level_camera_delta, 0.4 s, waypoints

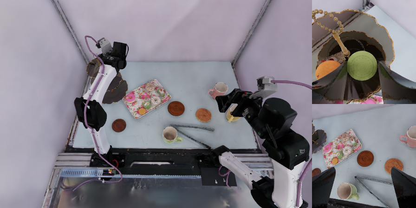R 270 523 329, -19 26 94, 95 31 11, 84. L -298 668 666, -67 41 62, 69 3 73, 45. Camera 951, -2 86 51, 100 2 0

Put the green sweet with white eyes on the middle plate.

R500500500 L503504502500503498512
